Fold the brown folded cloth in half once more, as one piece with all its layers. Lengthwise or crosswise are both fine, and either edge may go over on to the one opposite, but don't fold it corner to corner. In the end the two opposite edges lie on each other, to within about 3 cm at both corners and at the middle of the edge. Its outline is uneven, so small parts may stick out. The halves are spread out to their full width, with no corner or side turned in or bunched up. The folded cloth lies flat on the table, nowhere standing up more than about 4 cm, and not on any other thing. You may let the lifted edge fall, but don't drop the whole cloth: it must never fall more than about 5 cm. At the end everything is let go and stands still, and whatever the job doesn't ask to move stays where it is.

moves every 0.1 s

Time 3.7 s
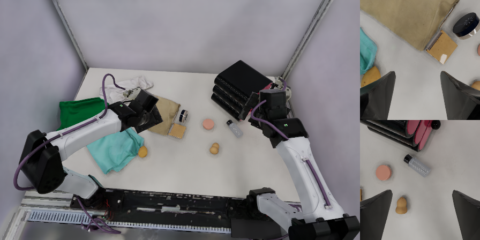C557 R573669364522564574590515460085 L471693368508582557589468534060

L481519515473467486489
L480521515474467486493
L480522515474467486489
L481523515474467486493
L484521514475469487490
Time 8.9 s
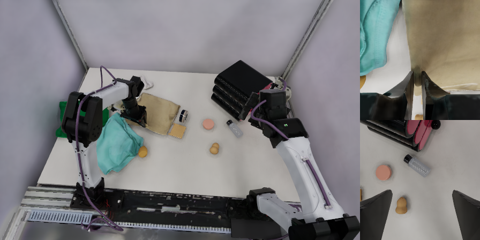C557 R573669364522564574590515460085 L459717382503600500535499594009

L501490505504500500492
L501496503
hold
L501503500
L501503500
L501503500
L501503500
L501502500
L501502500
L501502500
L501502500
L501502500
L502481504
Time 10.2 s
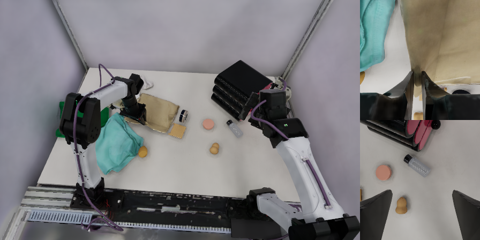C557 R573669364522564574590515460085 L459714383503600503536496593009

L503459509
L506446519
L507447521
L507471521493500501491
L508492520490500502492
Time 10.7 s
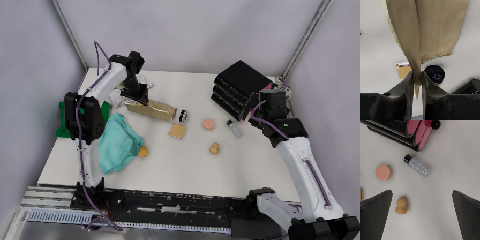C557 R573669364522564574590515460085 L463693396505599512536487593009

L505505512489500502491
L506516514494500501491
L507522517498500499491
L507521518501500499491
L509528524504500498491
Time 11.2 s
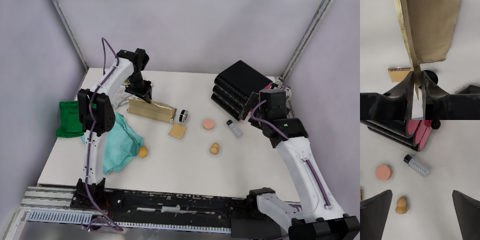C557 R573669364522564574590515460085 L466698403504600507536492593009

L511533529507500497492
L512535530508500496491
L514537535508500496491
L516536541508500496491
L515527536507500496491
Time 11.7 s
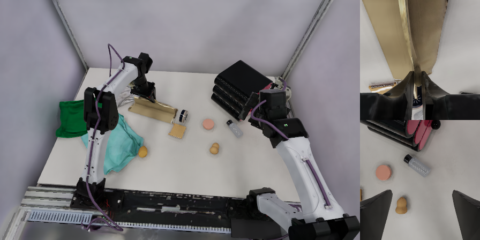C557 R573669364522564574590515460085 L469709413506599515536484592009

L516521540510500496491
L517520541510500495492
L516529542511500495491
L516539542512499495491
L510538529509499496515
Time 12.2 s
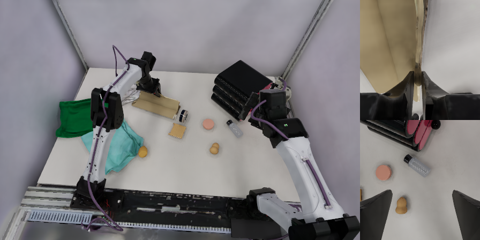C557 R573669364522564574590515460085 L474714425512595527535470589009

L506532518505499498515
L503519510502499499514
L503509509502499498500
L502508507
L502508507
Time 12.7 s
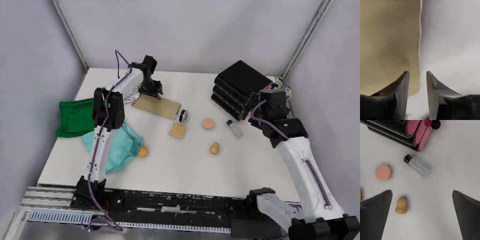C557 R573669364522564574590515460085 L475719427512595530535468588023

L502508505
L500493502500499499507
L499476500500500499507
L484455495504500498515
L469443488507500498511
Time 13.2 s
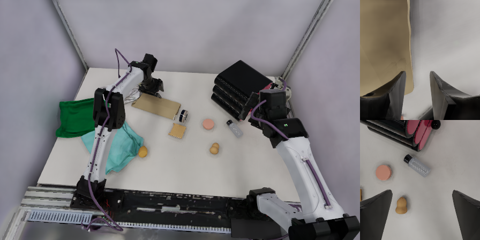C557 R573669364522564574590515460085 L475717428513594531534467588036

L452440479504500498518
L460439489507501498511
L457433495508502498508
L474456490504504499500
L487474486500505500500
